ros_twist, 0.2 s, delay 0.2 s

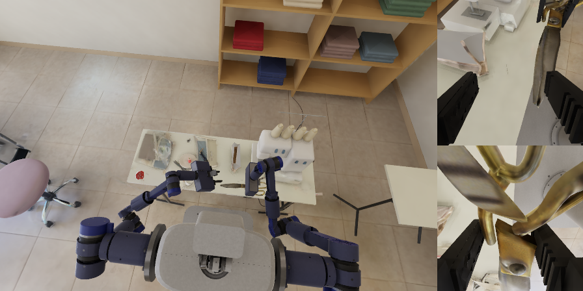R 356 -133 181, -1 9 -100, -100 -3 1, 32. L 372 24 231, 26 -73 -63, -94 -34 0, 46. Camera 19 9 1312, 44 3 -90, 11 -99 2

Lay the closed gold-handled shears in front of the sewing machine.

right_twist: {linear: {x: 0.017, y: -0.042, z: -0.057}, angular: {x: 0.07, y: 0.03, z: -0.02}}
right_gripper: {position: 0.000}
left_twist: {linear: {x: 0.000, y: 0.000, z: 0.000}, angular: {x: 0.00, y: 0.00, z: 0.00}}
left_gripper: {position: 0.046}
